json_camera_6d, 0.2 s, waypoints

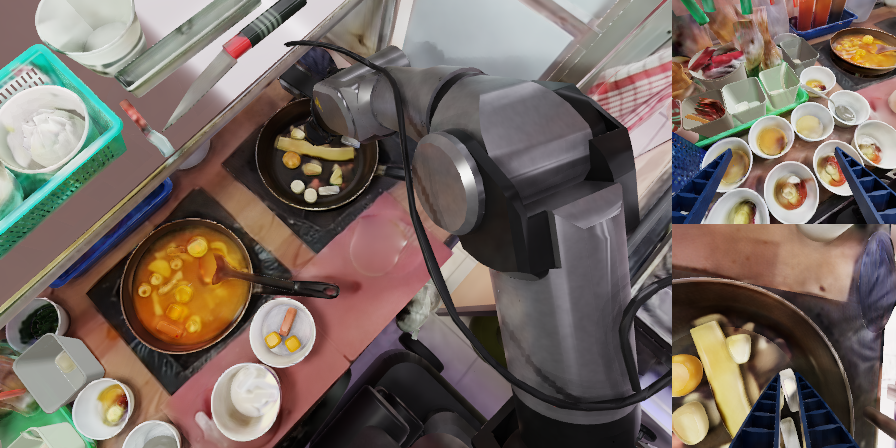R -23 -204 764, -22 -11 97, 55 -83 3, 14. L -387 523 432, -29 -60 75, 93 -35 9, 101. Camera 721, 0 -24 -97
{"right": {"position": [-0.023, -0.204, 0.764], "rotation": [-0.805, -0.540, -0.244, 0.550, -0.834, 0.032], "gripper": 0.014}, "left": {"position": [-0.387, 0.523, 0.432], "rotation": [-0.210, -0.723, -0.658, 0.933, -0.350, 0.087], "gripper": 0.101}}

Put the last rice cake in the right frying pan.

{"right": {"position": [-0.023, -0.203, 0.774], "rotation": [-0.807, -0.541, -0.236, 0.549, -0.835, 0.034], "gripper": 0.027}, "left": {"position": [-0.387, 0.523, 0.432], "rotation": [-0.210, -0.723, -0.658, 0.933, -0.350, 0.087], "gripper": 0.101}}
